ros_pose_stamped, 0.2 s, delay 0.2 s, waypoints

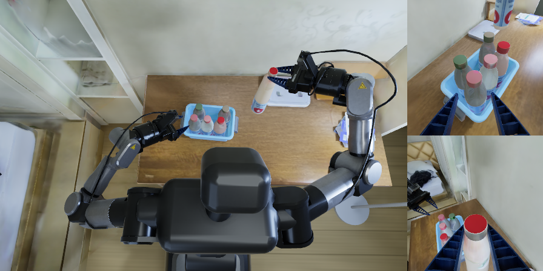R 475 -205 469, 39 83 -40, 90 -44 -2, 32. L 372 130 246, 50 -71 -49, -82 -57 -1, 49. Camera -12 35 1261, 30 1 -95, 1 -100 0
right_pose: {position: {x: 0.4746, y: -0.2055, z: 0.4687}, orientation: {x: -0.712, y: -0.440, z: -0.460, w: 0.297}}
right_gripper: {position: 0.0324}
left_pose: {position: {x: 0.3716, y: 0.1303, z: 0.2458}, orientation: {x: 0.764, y: -0.402, z: 0.450, w: 0.230}}
left_gripper: {position: 0.0487}

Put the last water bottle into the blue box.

right_pose: {position: {x: 0.4677, y: -0.1252, z: 0.5357}, orientation: {x: -0.684, y: -0.473, z: -0.456, w: 0.317}}
right_gripper: {position: 0.0000}
left_pose: {position: {x: 0.3135, y: 0.2110, z: 0.2991}, orientation: {x: 0.769, y: -0.401, z: 0.442, w: 0.232}}
left_gripper: {position: 0.0691}
